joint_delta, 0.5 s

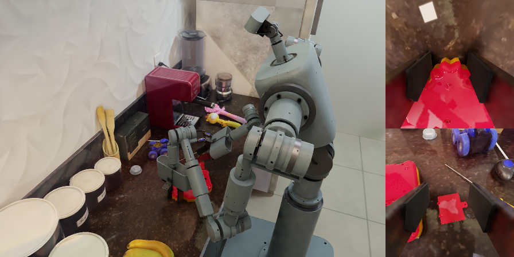R joints 128 -93 -139 -114 -23 81 33, 347 -9 63, 74 18 -65, 22 -97 -2, 55. L joints -125 -94 135 -119 -2 127 -119, 361 220 15, 0 1 -100, 96 -29 0, 48. Camera -27 995 948, 31 -77 -56, -93 -37 0

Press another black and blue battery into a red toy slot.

R446643634442413482647501 L500497500499498502499455
